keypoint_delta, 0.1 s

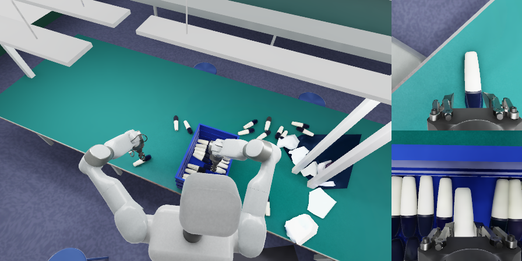R 165 1350 568, 1 100 0, -31 0 -95, 33. L -347 1366 658, 2 100 -1, -48 2 88, 56. Camera 1444, 2 83 55, 100 -3 0

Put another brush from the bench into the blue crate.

R501506499496500488502500513 L492504502498498497495500505
